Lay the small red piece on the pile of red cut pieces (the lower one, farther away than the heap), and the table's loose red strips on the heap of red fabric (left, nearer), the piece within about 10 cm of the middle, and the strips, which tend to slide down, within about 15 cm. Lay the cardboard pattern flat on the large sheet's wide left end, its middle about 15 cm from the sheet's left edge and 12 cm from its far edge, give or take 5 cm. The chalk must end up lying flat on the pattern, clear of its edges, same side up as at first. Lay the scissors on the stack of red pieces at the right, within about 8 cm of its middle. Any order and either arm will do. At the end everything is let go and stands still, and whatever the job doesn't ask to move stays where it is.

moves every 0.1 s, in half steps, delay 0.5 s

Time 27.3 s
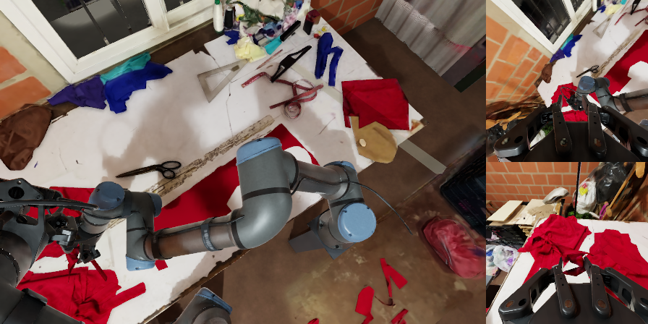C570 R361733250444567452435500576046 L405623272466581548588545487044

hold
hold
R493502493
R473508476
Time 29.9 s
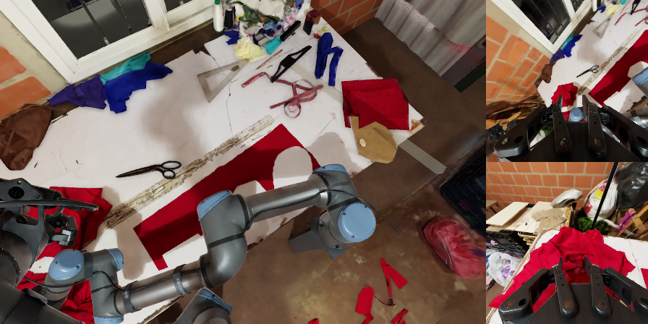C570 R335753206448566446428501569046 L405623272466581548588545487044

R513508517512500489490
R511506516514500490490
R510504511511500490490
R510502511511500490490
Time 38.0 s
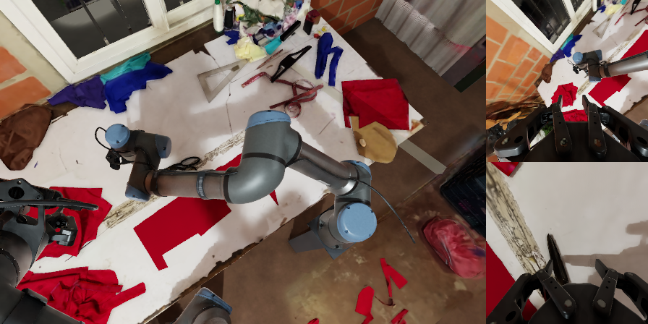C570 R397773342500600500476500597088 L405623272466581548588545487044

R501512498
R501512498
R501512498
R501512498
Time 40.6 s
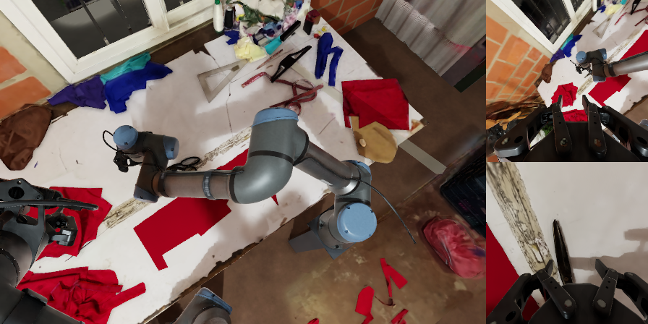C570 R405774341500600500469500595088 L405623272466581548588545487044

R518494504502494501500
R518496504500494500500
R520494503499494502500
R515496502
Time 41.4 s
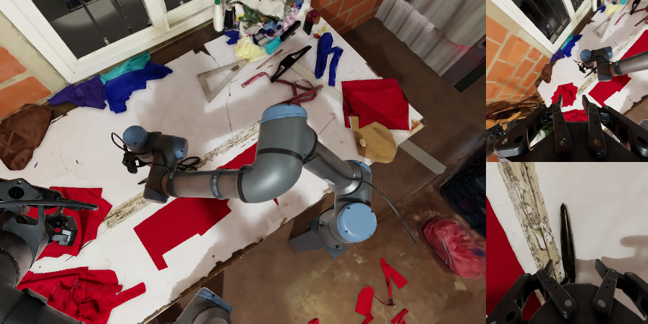C570 R413774341501600500461501592088 L405623272466581548588545487044

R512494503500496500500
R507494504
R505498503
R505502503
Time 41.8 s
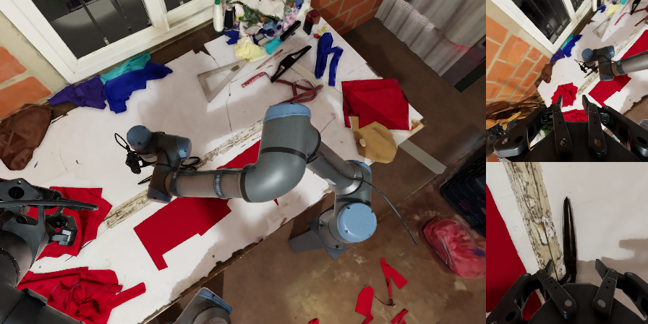C570 R415774341500600500459501591088 L405623272466581548588545487044

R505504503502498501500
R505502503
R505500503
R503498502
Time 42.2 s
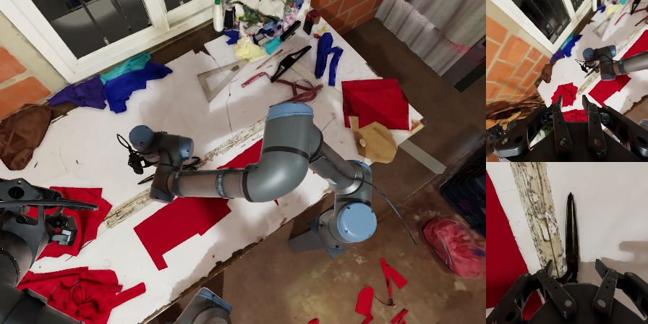C570 R417774341501600500457501590088 L405623272466581548588545487044

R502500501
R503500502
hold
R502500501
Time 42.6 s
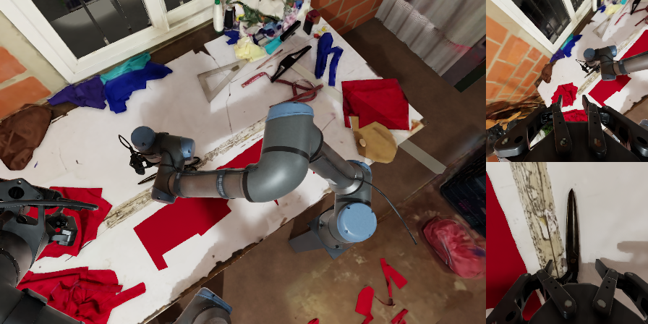C570 R418775342500600500457500590088 L405623272466581548588545487044

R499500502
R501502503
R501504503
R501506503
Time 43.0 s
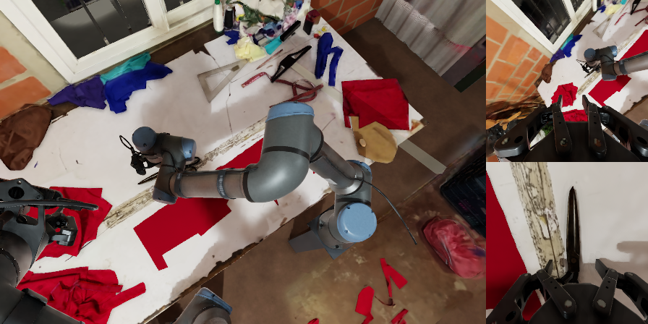C570 R418776341500600500457500590088 L405623272466581548588545487044

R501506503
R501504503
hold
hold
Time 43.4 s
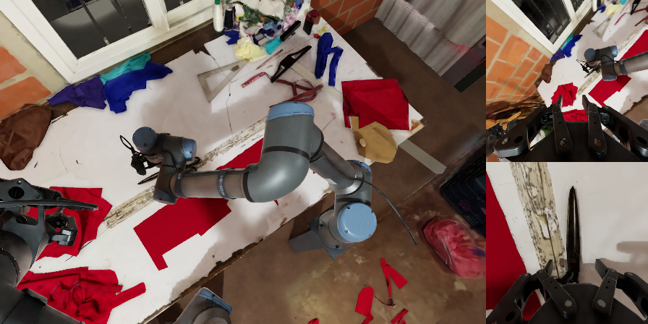C570 R418776341500600500457500590088 L405623272466581548588545487044

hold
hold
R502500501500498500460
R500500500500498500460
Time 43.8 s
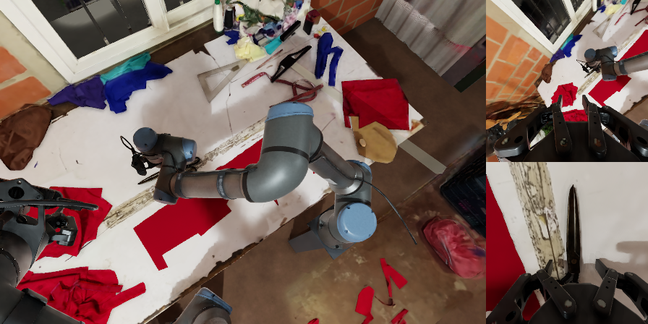C570 R418777342500600500456500590088 L405623272466581548588545487044

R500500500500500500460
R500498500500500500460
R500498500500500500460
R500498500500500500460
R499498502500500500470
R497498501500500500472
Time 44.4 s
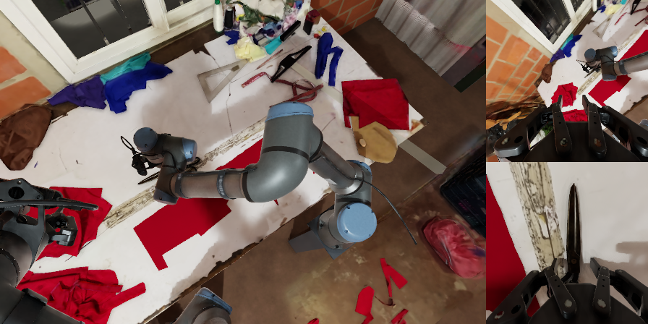C570 R418777342500600500456500590056 L405623272466581548588545487044

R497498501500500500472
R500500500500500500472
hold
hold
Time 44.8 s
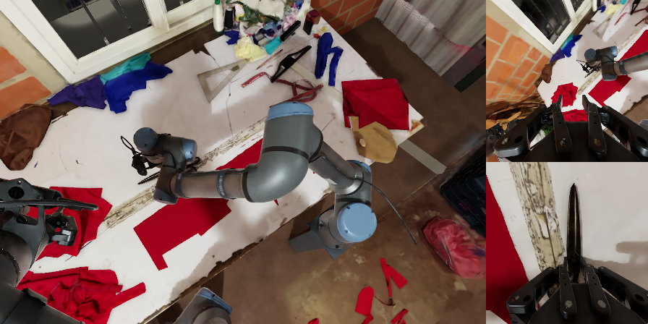C570 R419777342500600500456500590029 L405623272466581548588545487044

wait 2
R501490498
R500478500
R500466500
R497462501
R498462499
R498462499
R497472501
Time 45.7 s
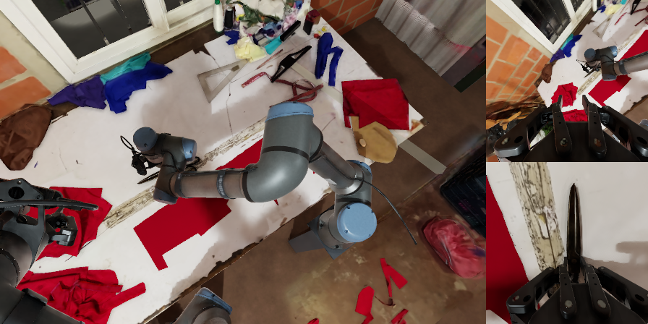C570 R419776342501600500456500590029 L405623272466581548588545487044

R496484500
R497494501
R498496499
R498496499
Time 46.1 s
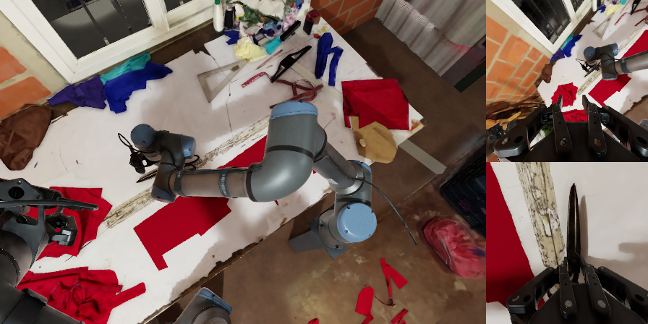C570 R419770342501600500456500590029 L405623272466581548588545487044

R498496499
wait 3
R503498507500504500490
R515494526500512500490
R534486554500526500490
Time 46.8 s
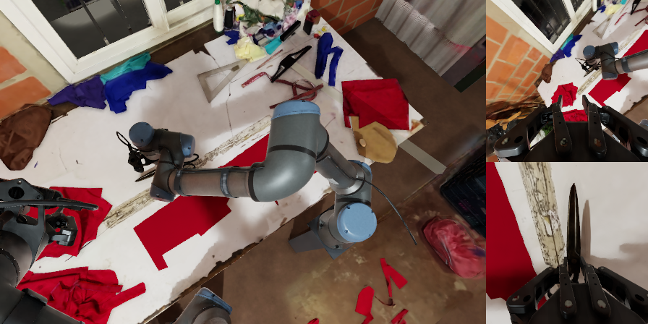C570 R418768342500600500456500590029 L405623272466581548588545487044

R557480583500540500490
R579476603500554500490
R597472621500564500490
R615468633500572500490
R633464639498580499490
R650462638498586499490
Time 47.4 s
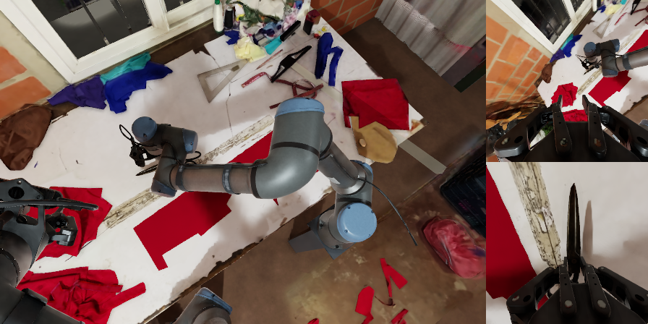C570 R423766350500600500468500595029 L405623272466581548588545487044

R662462634500590500490
R673464624500590500490
R681464615500592500490
R682466601500592500490
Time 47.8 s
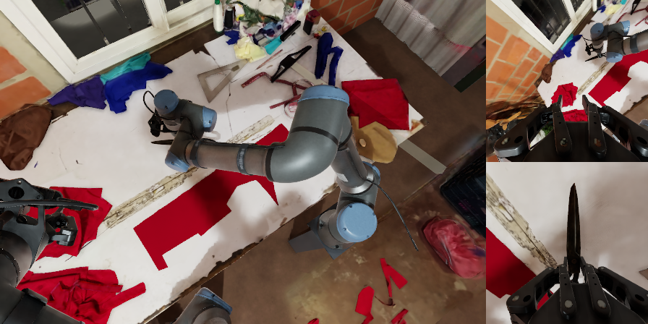C570 R442760373500600500512500599029 L405623272466581548588545487044

R681468584500590500490
R675472571500584500490
R666474556498578499490
R648478542498570499490
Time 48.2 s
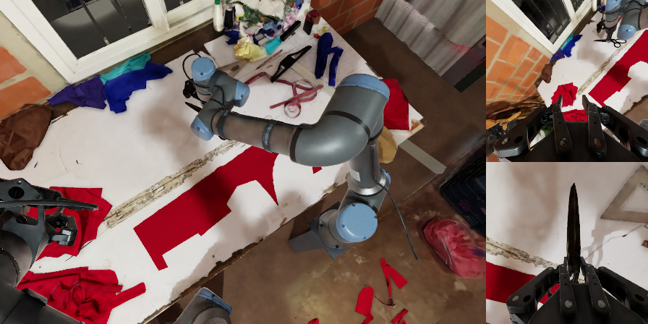C570 R473752396500600500564500577029 L405623272466581548588545487044

R630482529500562500490
R606488519500550500490
R581492513500538500490
R550496507500522500490
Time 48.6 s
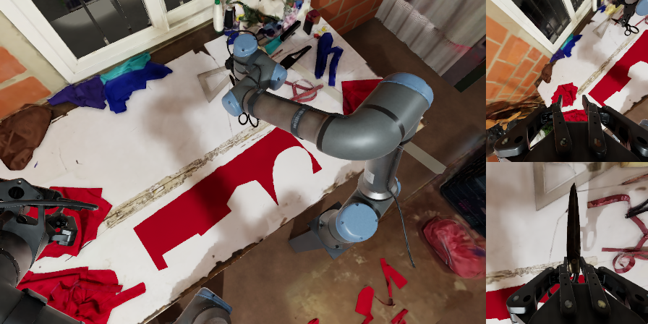C570 R504746410500600500595500533029 L405623272466581548588545487044

R524500503500510500490
R507502500
R503504499
hold
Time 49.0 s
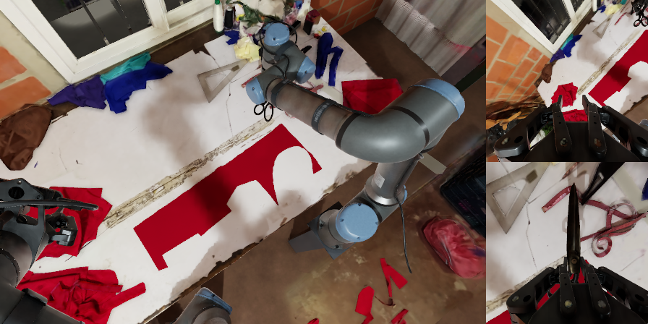C570 R524743415500600500600500499029 L405623272466581548588545487044

hold
hold
hold
hold
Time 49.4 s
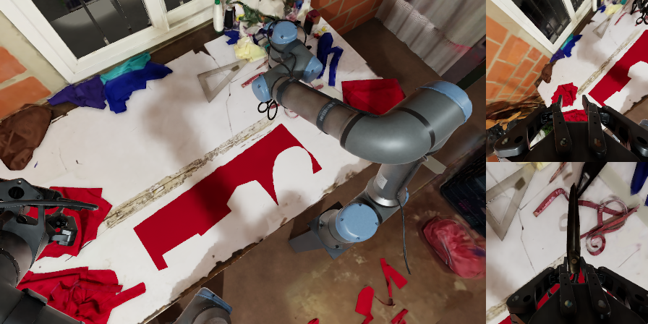C570 R528743415500600500600500495029 L405623272466581548588545487044

hold
R507502504500504500490
R525506516500514500490
R553510533500532500490
R583516549500548500490
R610518561500562500490
R638524567500574500490
R661528567500584500490
R682532564500592500490
R698534557500598500490
R709536547500602500490
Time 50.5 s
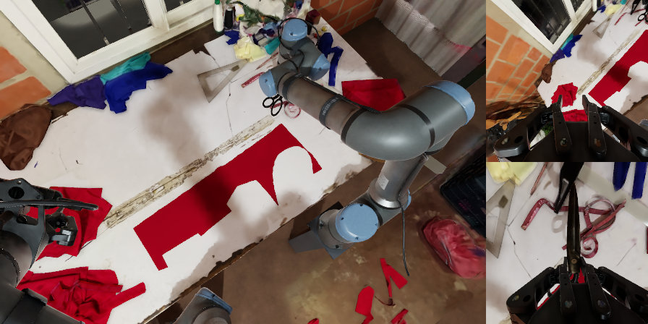C570 R541746422500600500595500469029 L405623272466581548588545487044

R714536531500602500490
R715536518500600500490
R710536503500596500490
R697534493500590500490
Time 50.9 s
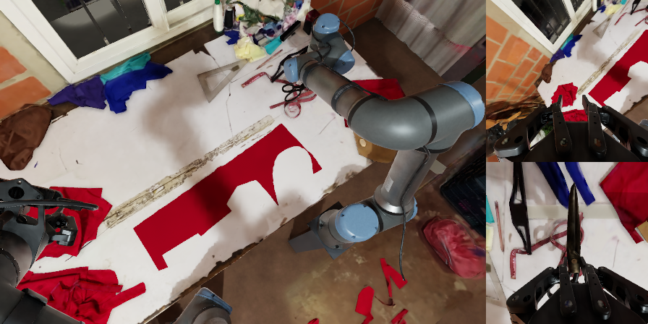C570 R573752434500600500563500422029 L405623272466581548588545487044

R680532483500582500490
R657528478503572499490
R631524475503558499490
R596516477500544500490
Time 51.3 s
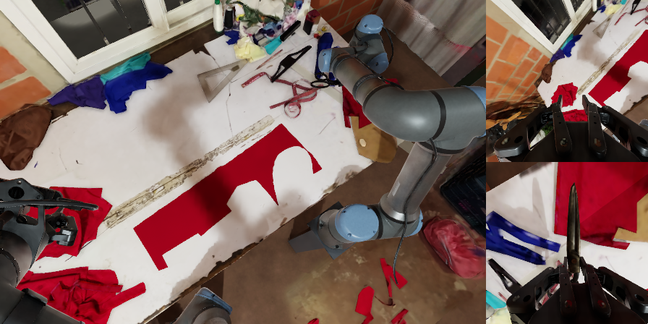C570 R612758437500600499504499400029 L405623272466581548588545487044

R557512484499526502490
R524502496500512500490
R504500500
hold
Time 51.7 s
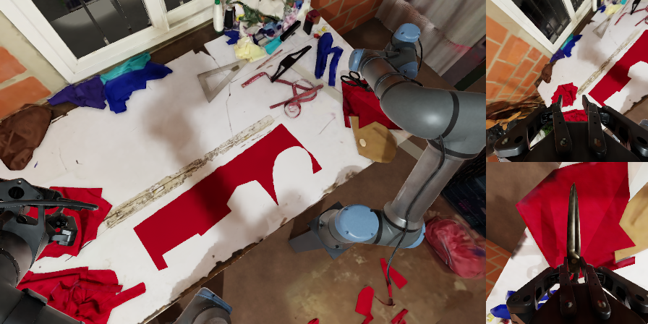C570 R642764434500600501457501410029 L405623272466581548588545487044

hold
hold
hold
hold
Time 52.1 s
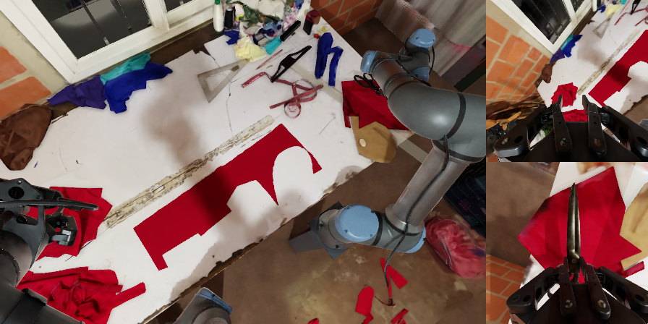C570 R650765432500600500447500415029 L405623272466581548588545487044

hold
R500510500
R500518500
R500528500
R500530500
R500528500
R501526498
R501522498
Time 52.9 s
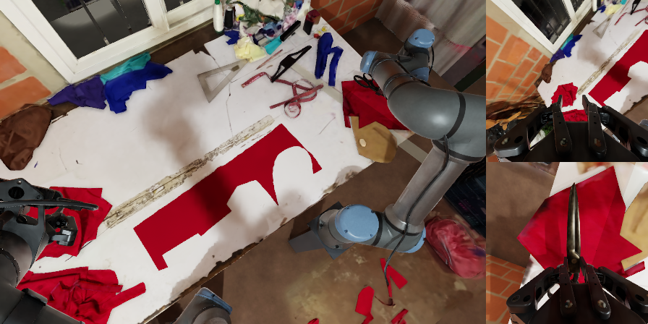C570 R650766432500600500447500415029 L405623272466581548588545487044

R501520498
R501512498
R501506498
R501502498500500500520
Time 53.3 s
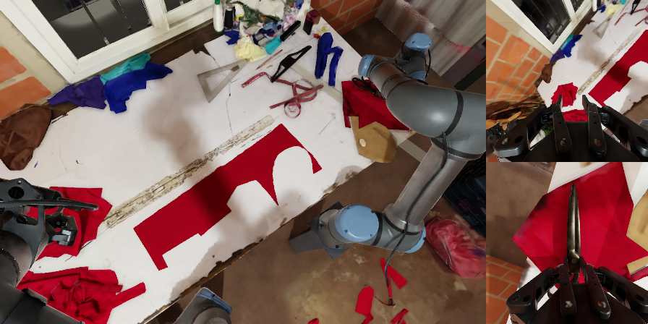C570 R650771432500600500447500415029 L405623272466581548588545487044

R501502498500500500520
R500502500500500500520
R501502498499500502513
hold
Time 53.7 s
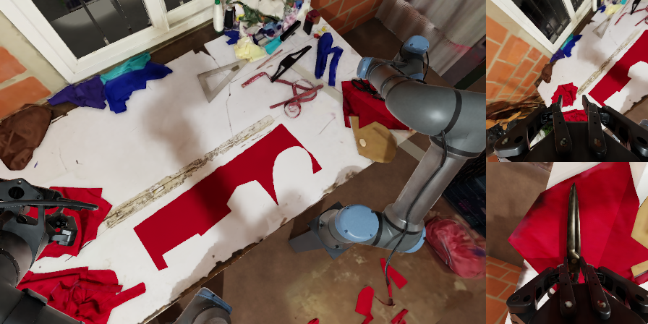C570 R650773432500600500447500415029 L405623272466581548588545487044

hold
hold
hold
hold
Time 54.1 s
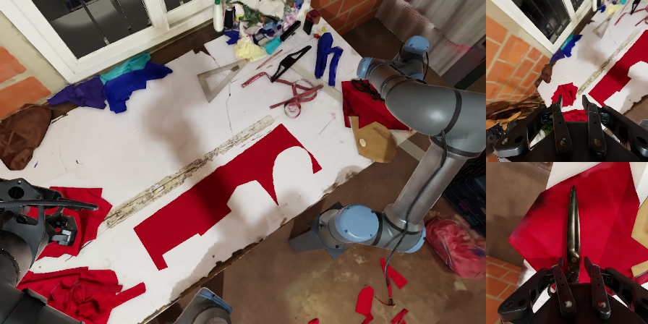C570 R649773432500600500447500415049 L405623272466581548588545487044

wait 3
R500488500
R500476500
R499466502
R499464502
R499464502
R500464500
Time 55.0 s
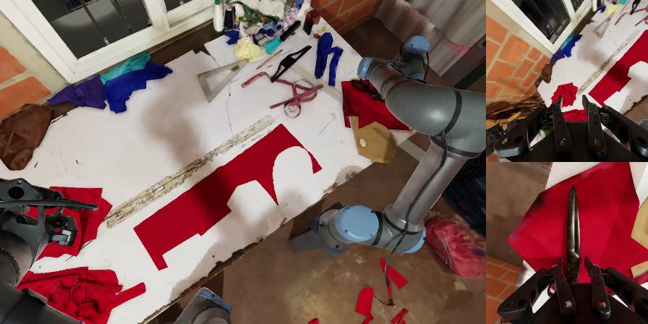C570 R650773432500600500447500415049 L405623272466581548588545487044

R499476502
R499488502
R499496502
R500496500
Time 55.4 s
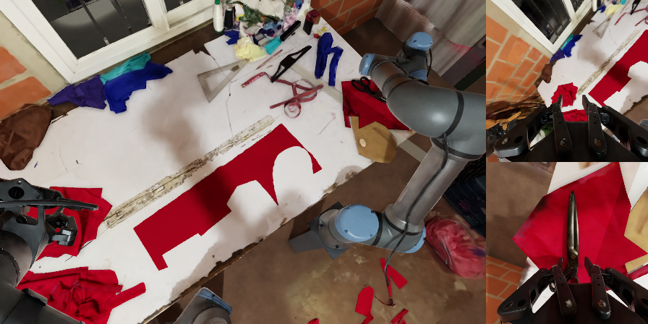C570 R650768432499600500447499415049 L405623272466581548588545487044

hold
hold
hold
hold
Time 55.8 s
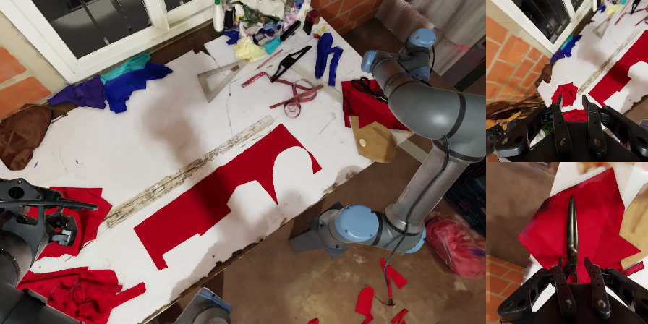C570 R650765432500600500447500415049 L405623272466581548588545487044

R493496489500504500500
R473488460498512499500
R449480419500526500500
R431476377501536498500
R422478345501544498500
R421486328500546500500
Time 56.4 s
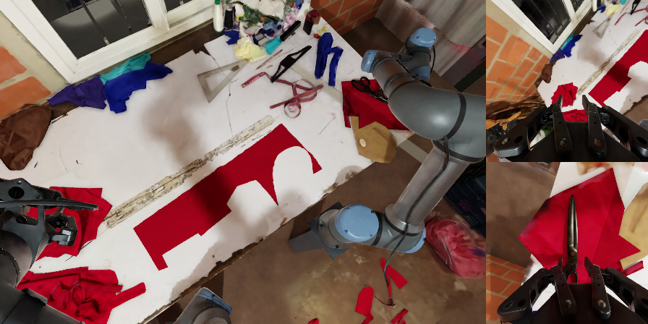C570 R650764431500600500447500415049 L405623272466581548588545487044

R427498325500546500500
R440508335500542500500
R454514365500534500500
R474512413500522500500
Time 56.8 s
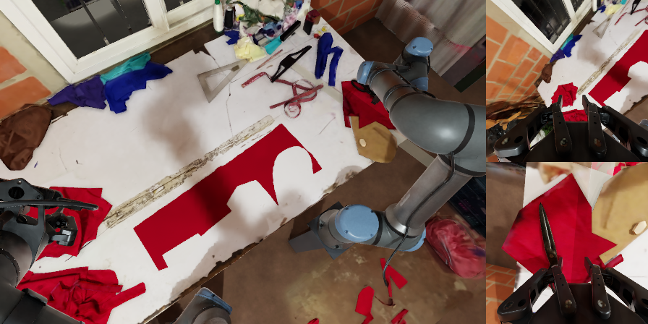C570 R639761411500600500431500428049 L405623272466581548588545487044

R488506462500510500500
R496502491
hold
hold
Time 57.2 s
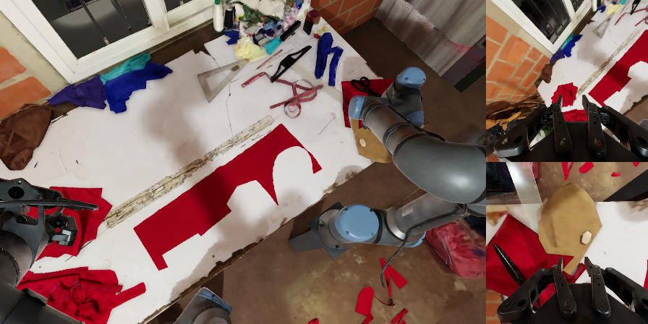C570 R627761381500600500414500449049 L405623272466581548588545487044

hold
hold
R500510496500502500516
R503520492500504500516
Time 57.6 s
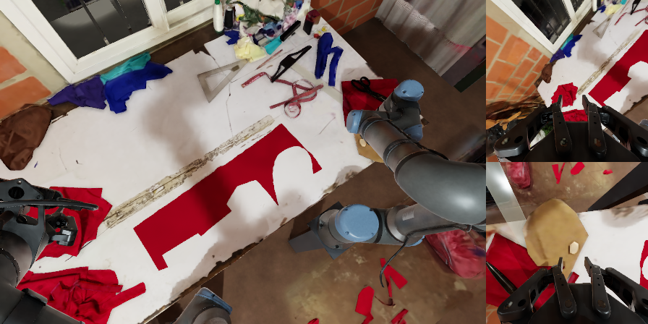C570 R626762376500600500412500453049 L405623272466581548588545487044

R501522491500504500515
R503520492
R503518492500504500500
R504520490
R503514492
R501514494
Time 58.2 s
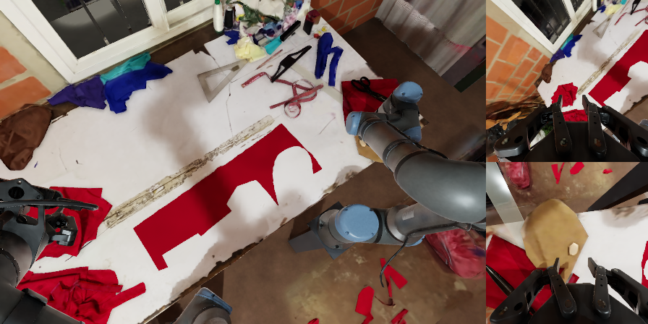C570 R626764375500600500411500454065 L405623272466581548588545487044

R501514494500502500500
R501516494
R503514495
R503512495500502500500
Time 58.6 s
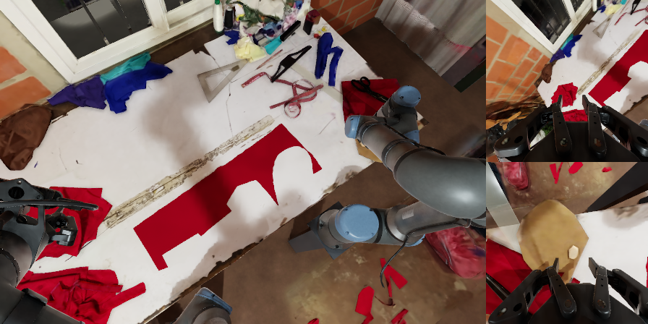C570 R626767374500600500410500456065 L405623272466581548588545487044

R502512497
R502510497
R501510498
R501508498
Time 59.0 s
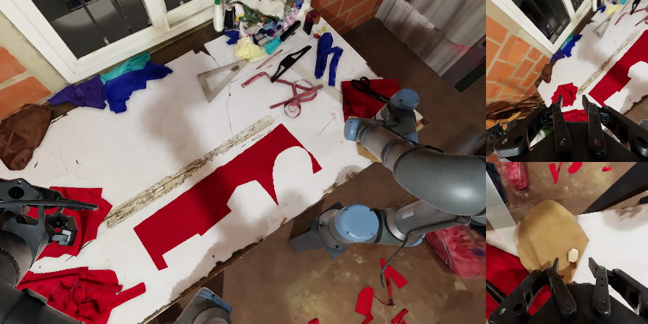C570 R626770373500600500410500457065 L405623272466581548588545487044

R501510498
R501508498
R501508498
R500506500
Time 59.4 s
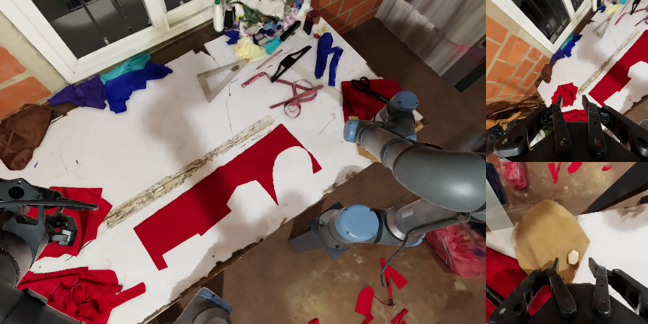C570 R626771373500600500410500457065 L405623272466581548588545487044

R500508500
R501506498
R501506498
R501506498
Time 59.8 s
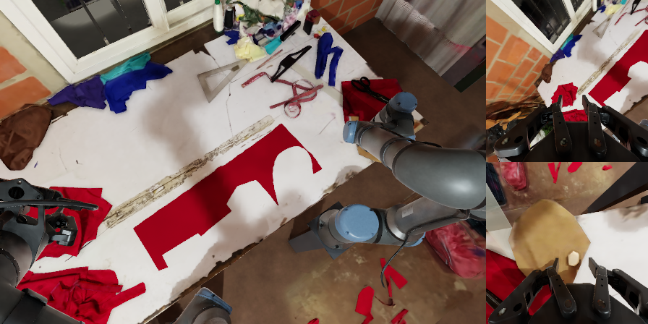C570 R626772373500600500410500457065 L405623272466581548588545487044

R500508500
R500508500
R500506500
R501506498
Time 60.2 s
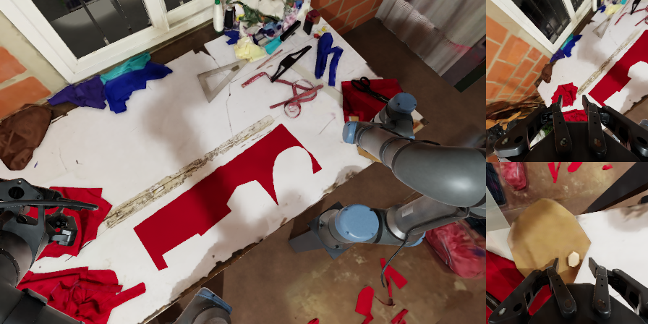C570 R626773373500600500410500457065 L405623272466581548588545487044

R501504498
hold
hold
hold
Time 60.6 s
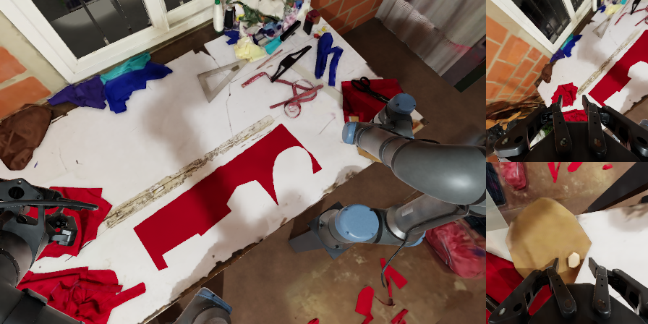C570 R626774373500600500410500457065 L405623272466581548588545487044

hold
R500502500500500500460
R500502500500500500460
R500500500500500500460
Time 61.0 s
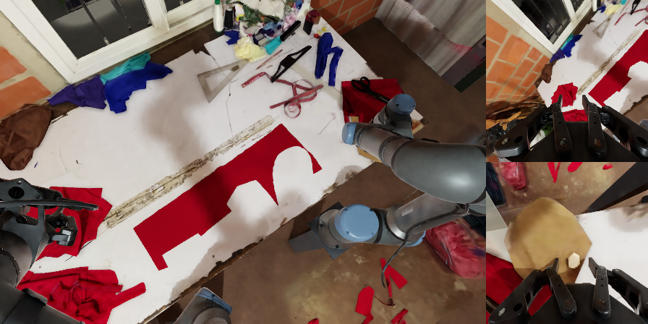C570 R626775373500600500410500457065 L405623272466581548588545487044

R500500500500500500460
R500500500500500500468
R500500500500500500477
R500500500500500500477
R500500500500500500477
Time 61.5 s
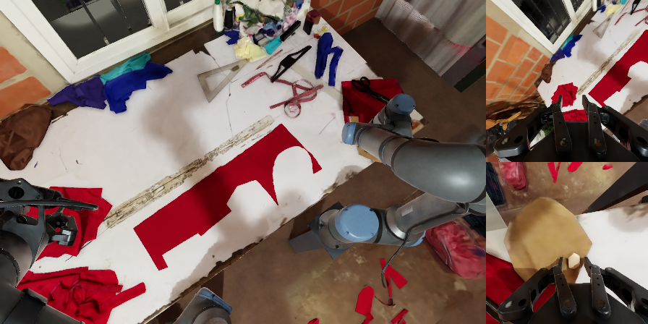C570 R626775373500600500410500457033 L405623272466581548588545487044

hold
hold
hold
hold
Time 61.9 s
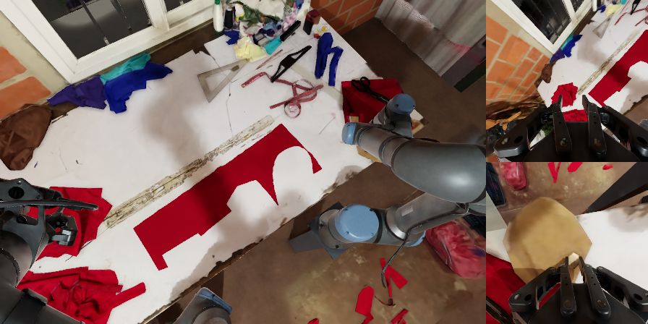C570 R626775373500600500410500457024 L405623272466581548588545487044

R500492500
R500482500
R499474502
R501472503
R501482503
R501490503
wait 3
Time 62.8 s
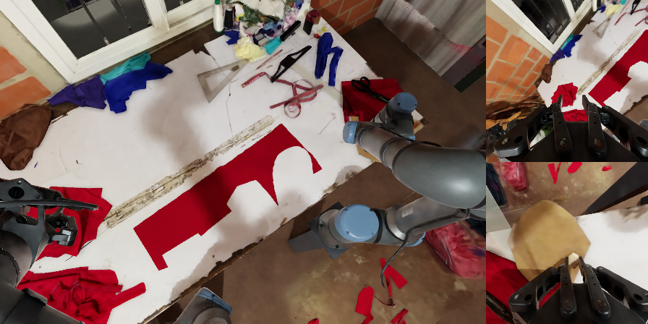C570 R626772372500600500410500457024 L405623272466581548588545487044

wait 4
R511500505500492500490
R522500507500482500490
R531500510500474500490
R530500509500474500490
R531500510498474499490
R531502507498476499490
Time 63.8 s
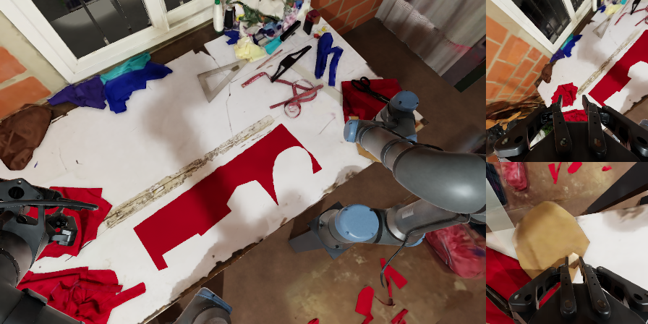C570 R627770373500600500411500455024 L405623272466581548588545487044

R532502508498474499490
R532502508500474500490
R525508509500478500490
R518518504500486500490
